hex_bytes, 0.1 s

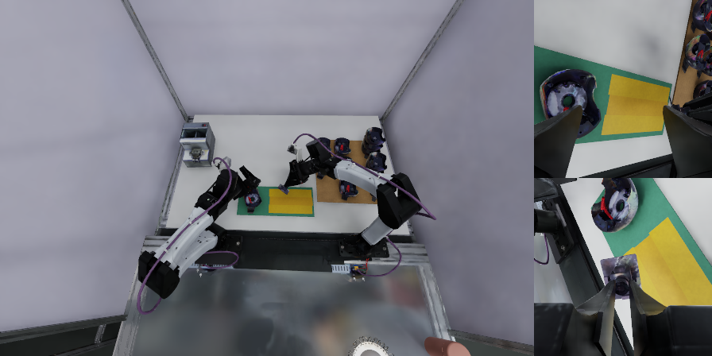R 60 828 416, -83 56 2, 45 65 61, 15. L -99 821 411, 33 58 75, 76 -63 16, 83. Camera 966, -3 88 47, 100 3 0

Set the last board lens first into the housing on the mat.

8457F77AF86F897924FFF7BE8A98526FC7A674C15F
